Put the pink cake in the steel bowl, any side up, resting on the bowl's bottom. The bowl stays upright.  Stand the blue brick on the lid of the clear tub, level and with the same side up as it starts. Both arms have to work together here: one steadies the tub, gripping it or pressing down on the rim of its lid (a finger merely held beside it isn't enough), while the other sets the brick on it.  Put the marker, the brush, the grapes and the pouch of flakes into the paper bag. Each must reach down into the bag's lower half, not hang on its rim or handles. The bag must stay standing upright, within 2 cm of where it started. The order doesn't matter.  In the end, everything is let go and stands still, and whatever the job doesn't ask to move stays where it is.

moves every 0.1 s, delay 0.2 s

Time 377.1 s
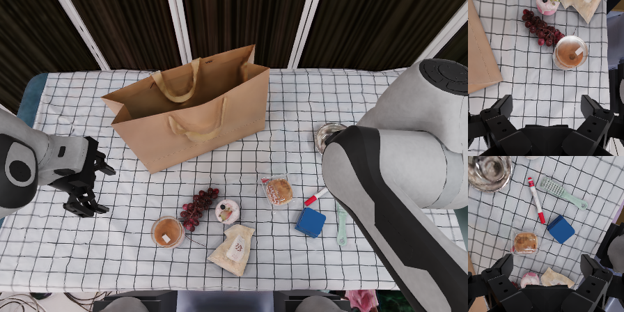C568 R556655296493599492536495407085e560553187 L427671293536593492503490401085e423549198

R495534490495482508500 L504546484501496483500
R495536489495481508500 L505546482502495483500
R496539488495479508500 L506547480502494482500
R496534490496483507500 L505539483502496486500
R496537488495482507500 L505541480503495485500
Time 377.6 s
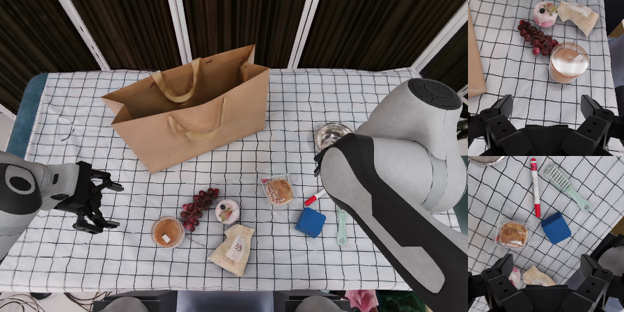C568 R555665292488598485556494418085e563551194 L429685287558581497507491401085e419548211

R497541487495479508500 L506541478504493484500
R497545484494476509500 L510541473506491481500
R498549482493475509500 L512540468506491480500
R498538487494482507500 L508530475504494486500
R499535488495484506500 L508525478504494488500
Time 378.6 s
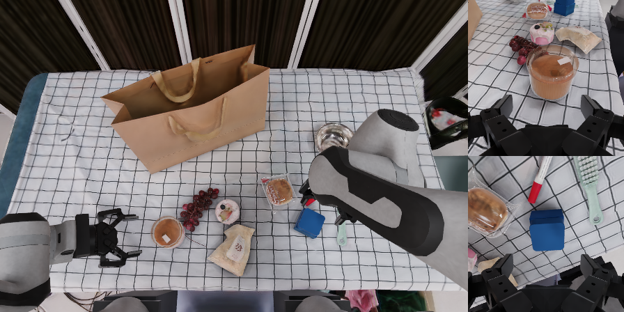C568 R555687284484594470585498448085e563547214 L437703274581556518523498403085e420553248

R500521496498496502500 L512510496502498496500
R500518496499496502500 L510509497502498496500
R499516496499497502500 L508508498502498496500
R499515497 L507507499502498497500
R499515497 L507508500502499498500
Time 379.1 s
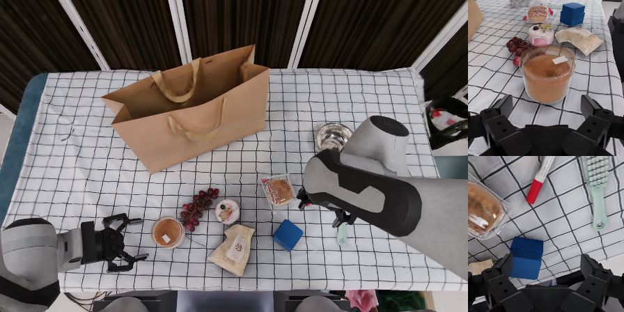C568 R555693283484593468588499453085e562547222 L441706272582552522526499403085e420557256

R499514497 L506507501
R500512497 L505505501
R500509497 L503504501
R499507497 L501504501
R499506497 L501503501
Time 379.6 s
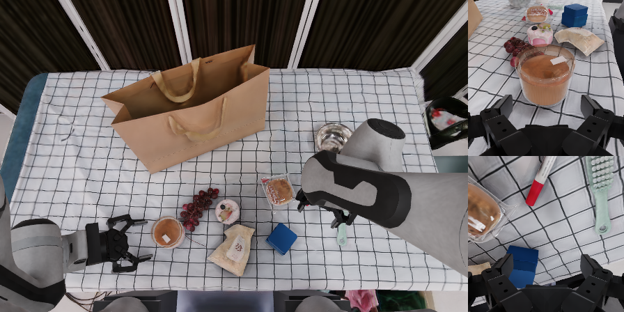C568 R555695283484593467588499453085e561547225 L443707272582552522526499403085e421559259

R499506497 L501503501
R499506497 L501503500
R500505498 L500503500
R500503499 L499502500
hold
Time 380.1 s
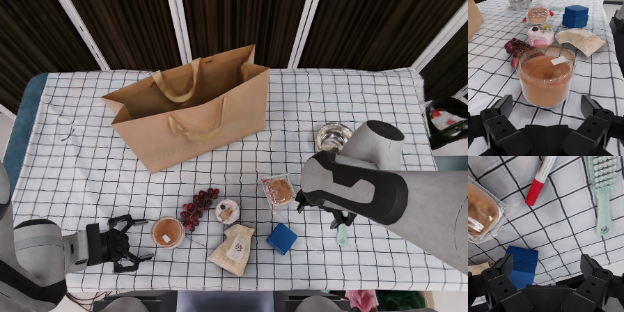C568 R555697282483593467589499454085e561547226 L443708272583551523527500404085e421560260

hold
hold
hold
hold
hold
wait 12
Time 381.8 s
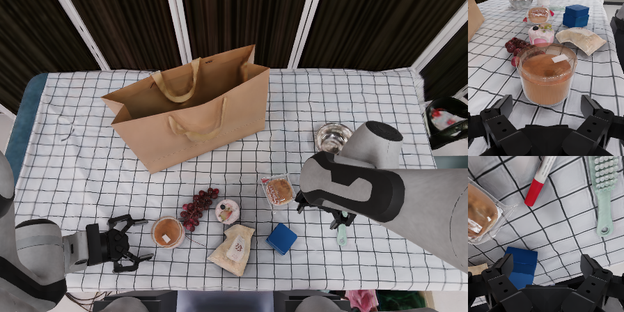C568 R555697282484593467589499454085e560548227 L443708272583550523527501404085e420560261

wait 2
R492497494498502501500 L493494496
R484495490496505502500 L485489495
R472491483494508503500 L488491496
R462487478492511504500 L494495498
R458486475492512504500 L502500500
R458486475492512504500 L505504498
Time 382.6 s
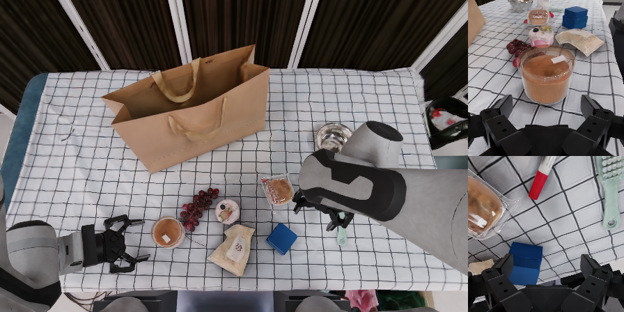C568 R550696280478591465586501449085e561547226 L441706272583550525527502404085e420559259

R463487476493511503500 L506506499
R469489479493510502500 L505507501
R475491482494508501500 L504507501
R482498485495506500500 L502507500
R487504488496505500500 L500507499
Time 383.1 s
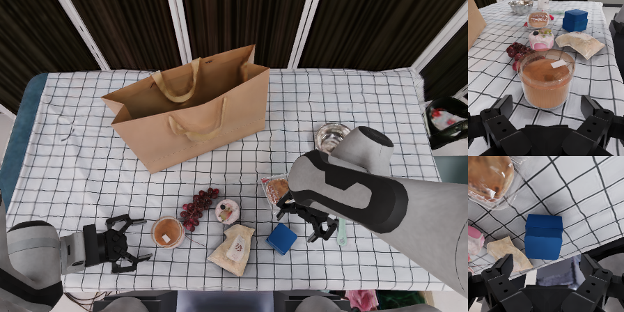C568 R537692274468586461579502439085e562547221 L443706272584549524527502404085e420559259

R491508490497504499500 L499507499
R494511492497503499500 L499507499
R496513494498502498500 L499507498
R498516495498501497500 L499507498
R500517496499500497500 L499505498
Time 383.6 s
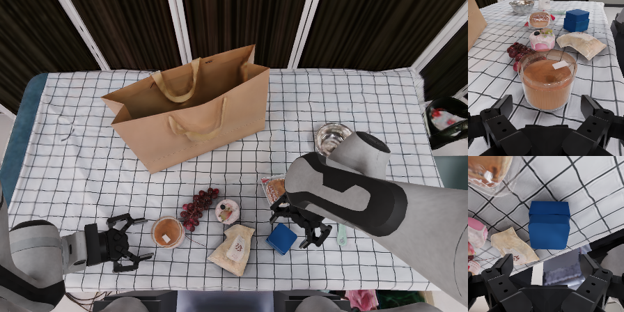C568 R533692271464584460576502435085e562547220 L443706273583550524527501404085e420559259

R501516497 L499503499
R502513497 L499502500
R502511498 L498501502
R502509498 L498500502
R502508498 L499500502
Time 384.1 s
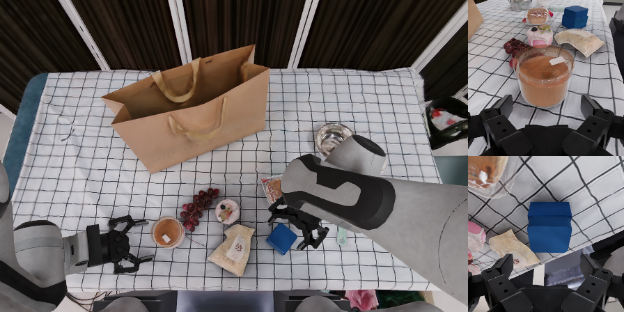C568 R533694271464585460575501434085e560547223 L443708271583551523527500404085e420560260

R502508498
R501507498
R501505498
R500503499
hold
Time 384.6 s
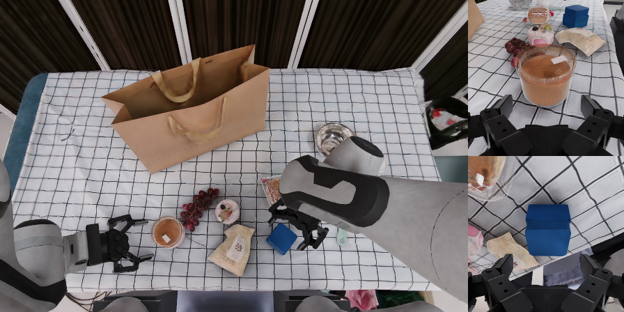C568 R533696271466585460576500435085e560547224 L443708272583551523527500404085e420560261

hold
hold
R500498501
R500498501
R500498501
R500498501
R500498501
R500498501
R500498501
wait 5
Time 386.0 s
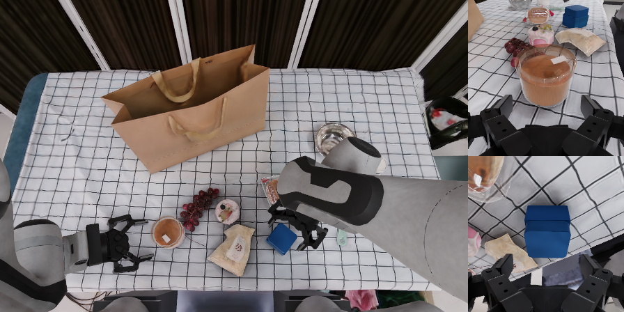C568 R533697270466585460576499435085e559547225 L443708272583551523527500404085e420560261

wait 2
R501505499 L508503502
R501509499 L516506505
R501515499 L524508506
R502521499499499500500 L528509506
R503522499 L528507505
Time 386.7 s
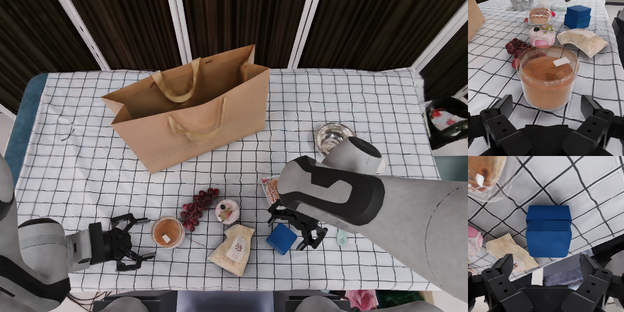C568 R533697271466585460576500435085e559547226 L445708273583551524528500404085e421560262

R503521499 L526505504
R502517500499498498500 L520503503
R501512502 L515501502
R501509503500498498488 L508501500
R501508504500498499488 L503500498
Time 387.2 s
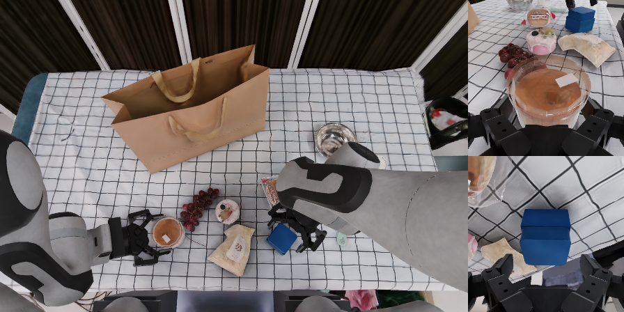C568 R533701269465584459576500435085e557548231 L455710276584550523527499404085e426562264

R500507503500499499491 L500500498
R500507503 L499500498
R501507502 L499500498
R501505501 L499500498
R501503501 L499500498
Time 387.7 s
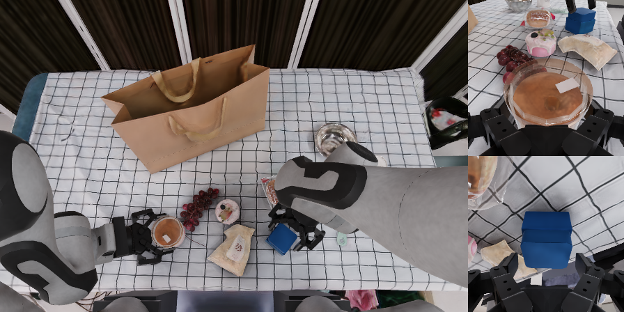C568 R533702270466585459576500435073e555548233 L457710276584550523527499404085e427562265

hold
hold
hold
R500498500501500500460 L500499501500500500460
R500498499501500500460 L500498501500499500460
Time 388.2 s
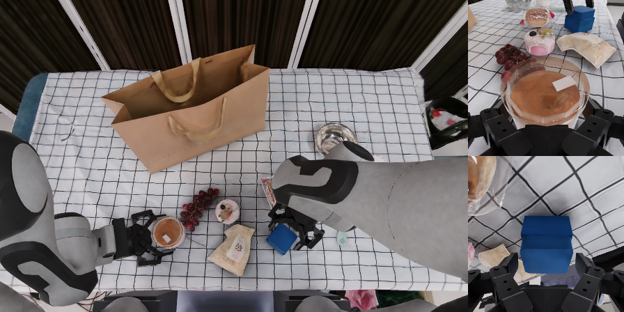C568 R533703270467585459577499436073e554549235 L457711276583551523527500404085e427562265

R499498499501500500460 L500498501500499500460
R499498499500500500460 L500499501500500500460
R499498499500500500460 L500499500500500499460
R499499498500500500460 L500499500500500499460
R499499498500500500460 L500499500500500499460
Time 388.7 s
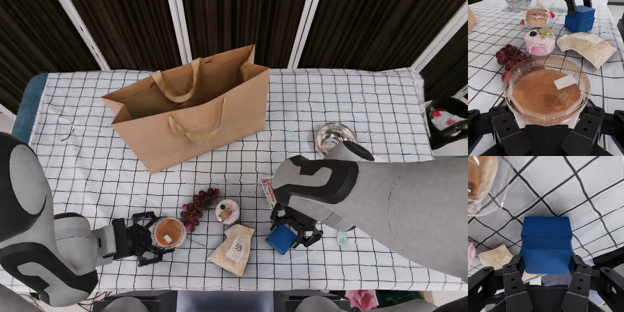C568 R533703271467585459577499436053e554549234 L457711276583551523527500404072e427562264

R500499498
R500499499
R500499499
hold
R500488498
R500478499
R495465499
R490454500500500501490
R488448500500499501490 L499499500
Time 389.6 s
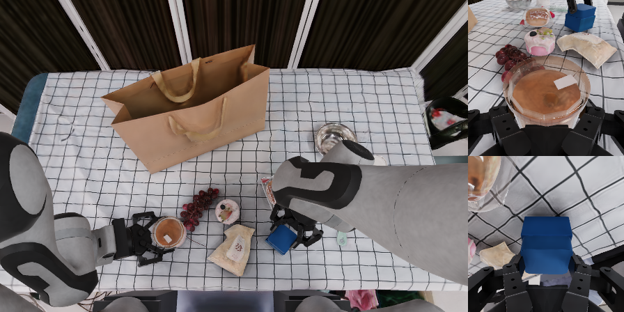C568 R533701271468585459578499437053e556548231 L457711276583551523527500404072e427562264

R491458499
R483467500500498499490
R474475500499496499490
R465479500498494498490
R469484500497495498490
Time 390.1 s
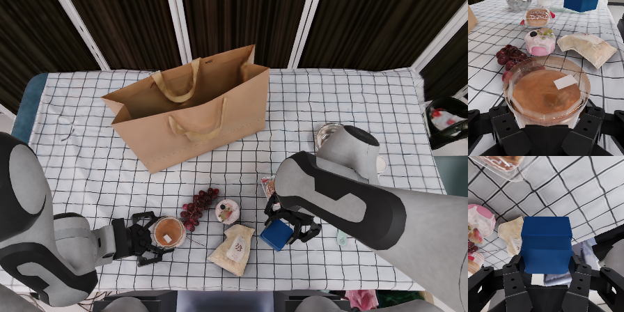C568 R527687272467585460579502439053e563547216 L457710276583550524527500404072e427562264

R463486502497495498490
R459488504497494498490
R453488504497494499490
R461491504496495498490
R460494504496495498490
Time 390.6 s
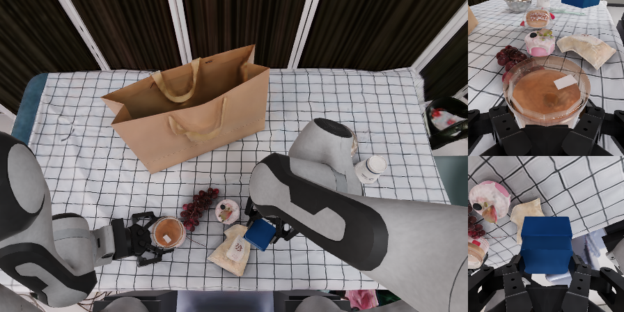C568 R513681272471586458585502447053e562547214 L456710276583550524527500404072e427562264

R458496505496494498490
R452496505496493498490
R460498504495494498490
R457499504495494498490
R455500504495494498490
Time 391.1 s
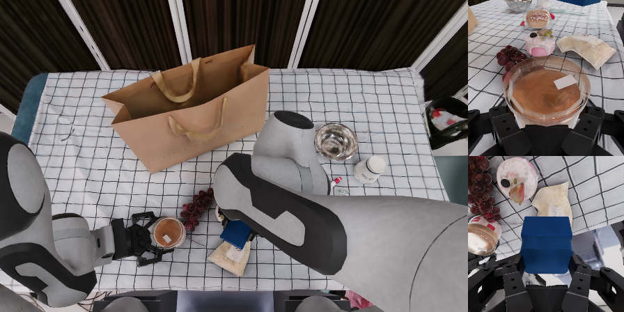C568 R499678272475586456589503454053e558547218 L456710276583550524527500404072e427562264

R450500505495493498490
R458501504496495498490
R456503504496494498490
R454504504495494498490
R449503504495494498490
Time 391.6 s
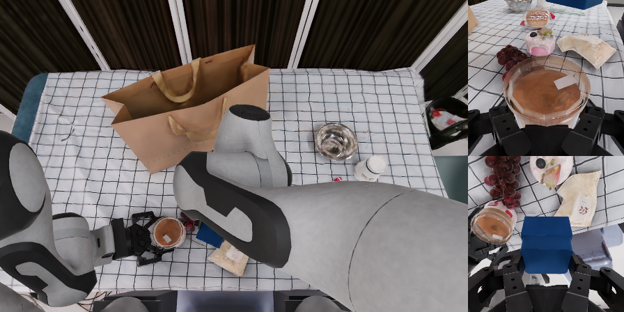C568 R486677272478586454592503461053e551547223 L456710276583550523527500404072e427562264

R456504504495495498490
R455505504495495497490
R457505504495496498490
R458505505496496498490
R464505504496497498490
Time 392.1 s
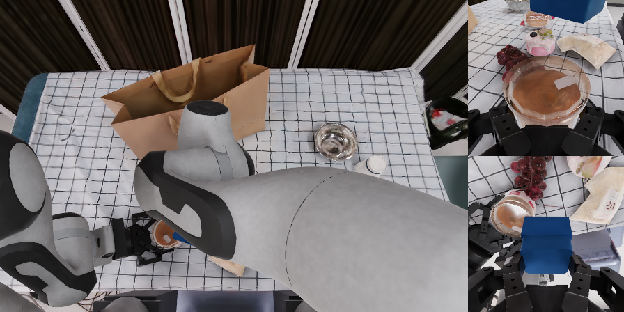C568 R472676273483586453595502469053e544548229 L456710276583550523527500404072e427562264

R468505503496497498490
R473505503495498498490
R477504503496498498490
R479504503496499498490
R481504502496499498490
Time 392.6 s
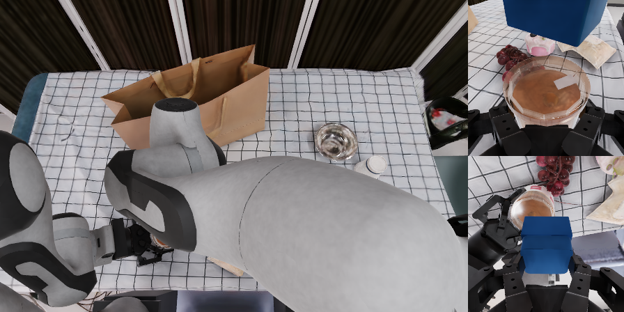C568 R462676274485586452596502474053e537550234 L456710276583550523527500404072e427562264

R484504501496499497490
R484504501496499497490
R485504501496499497490
R486504502496499498490
R489505502497500498490
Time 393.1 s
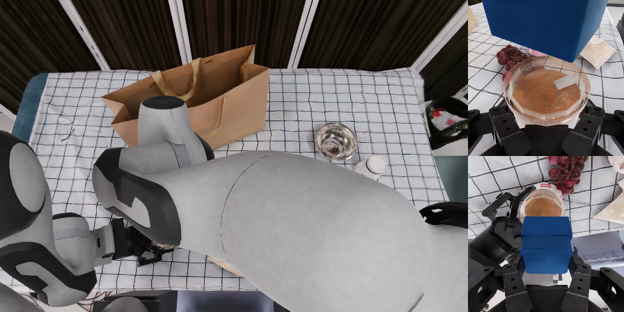C568 R457676274486586451597502475053e535552236 L456710276583550523527500404072e427562264

R491505501497500497490
R493505501497500497490
R493504500497500497490
R494504501497500498490
R495504501497500498490
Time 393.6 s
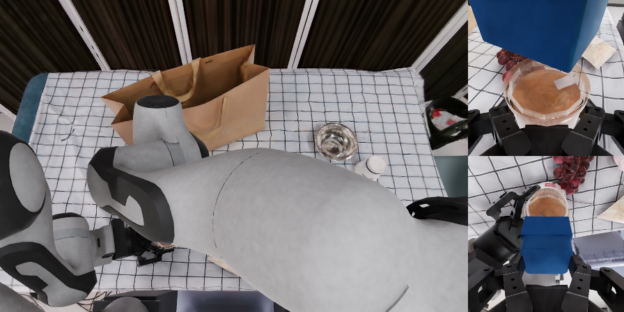C568 R456677275486586451597502476053e533552237 L456710276583550523527500404072e427562264

R495504501497500498490
R497503501
R499502502
hold
R502499502
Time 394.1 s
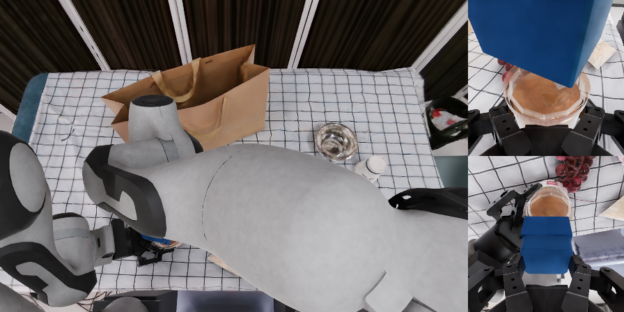C568 R454678274487585449597499476053e531553239 L456710276583550523527500404072e427562264

R503498501
R502498500
R502498499
R501498499
R501498499
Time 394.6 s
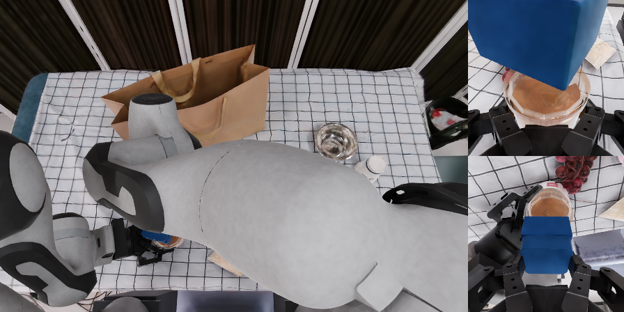C568 R454678275488585448597499475053e531554240 L456710276583550523527500404072e427562264

R501498499
R501498499
R502498499
R502499499
R502499499
R502500499
R502501498
R502501498
R502501499
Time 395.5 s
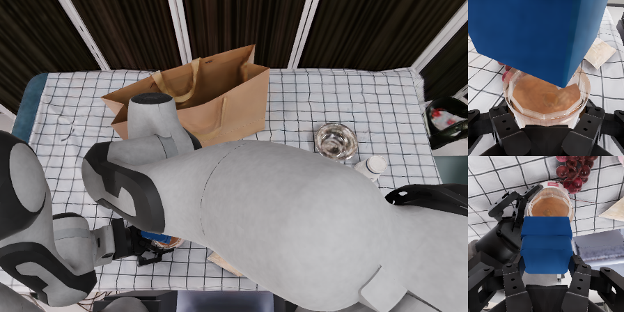C568 R454677275488585448597499476053e531553239 L456710276583550523527500404072e427562264

hold
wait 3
R501508501
R502514501
R502517501
R501519502
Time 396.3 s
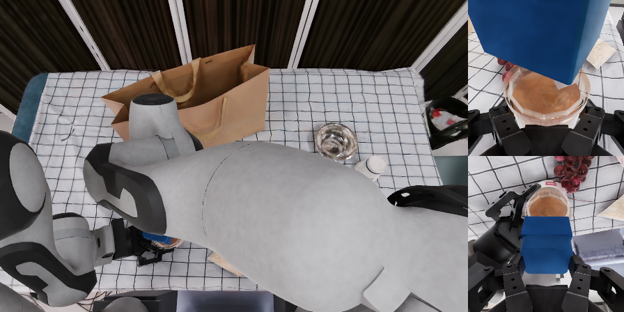C568 R455678274488584448597499475053e531553239 L456710276583550523527500404072e427562264

R499520503
R497520504
R496520504
R495518504
R494517504
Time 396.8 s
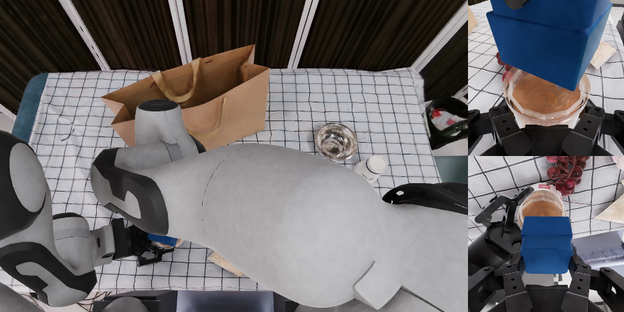C568 R457681274489585448597497475053e531554240 L456710276583550523527500404072e427562264

R494517504
R493516504
R493513504
R493511503
R493509504
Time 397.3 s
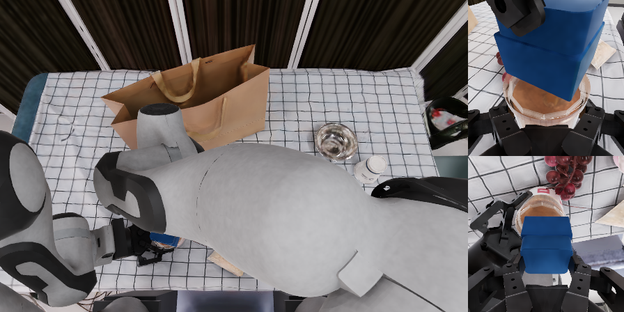C568 R457685274489585448597497475053e529555241 L456710276583550523527500404072e427562264

R493508504
R493508504500500503528
R493508503500500502528
R495506502500500502528
R496503502500500501520
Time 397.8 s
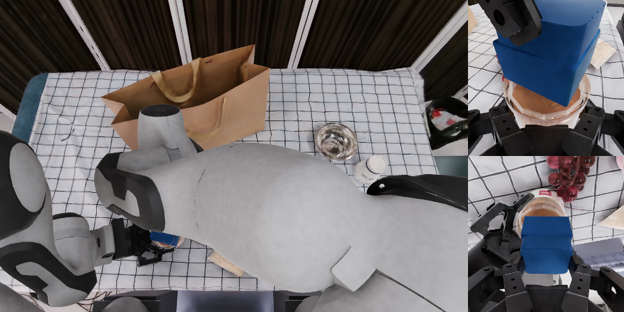C568 R457686274488585449597498475060e529555242 L456710276583550523527500404072e427562264

R496500502500500501512
R497498502
R498498501
hold
hold
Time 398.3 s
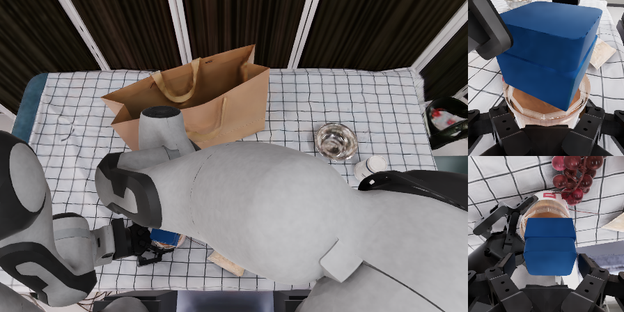C568 R455687275487585449597500475080e528556243 L456710276583550523527500404072e427562264

hold
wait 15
R501490499 L500500500500500501514
R501481499 L499500500500500501513
R507468504502500499505 L499500500500500501513
R513457509505501499505 L498500500500500501507
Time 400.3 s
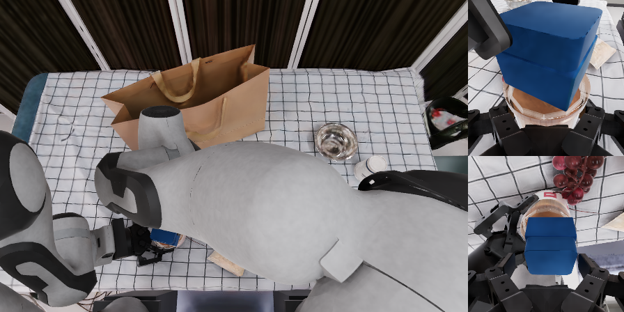C568 R456687274488585448597499476080e529555242 L456710276584550523527500404077e427562264

R516456512507501498500 L498501499
R527472515511501496500 L493502497
R538490516515501495500 L489502495
R546505517517501494500 L485502494
R549516517519501494500 L481502493
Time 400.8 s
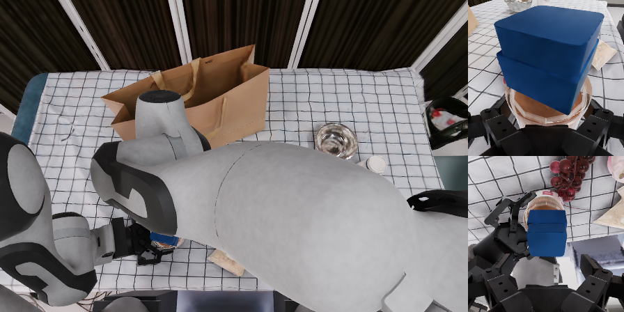C568 R460676279488588454597500476085e535552237 L456710276584550523527500404084e427561264

R549519517519501495500 L479502493
R548520516520501495500 L478502494
R547519515520501495500 L474499493
R547519513520501496500 L470497492
R546518512520501496500 L468495492
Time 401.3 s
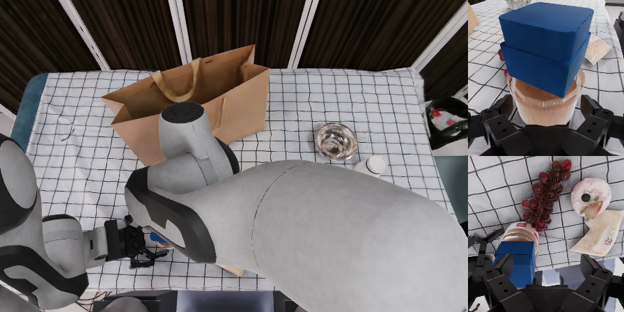C568 R475684284494595470597499476085e540550233 L452710274583550523526500404084e425561263

R543517511519501497500 L472494494
R538515510516501497500 L477494496
R531512509514501498500 L483495497
R523508508511500499500 L487496498
R515508507509500500500 L491498498
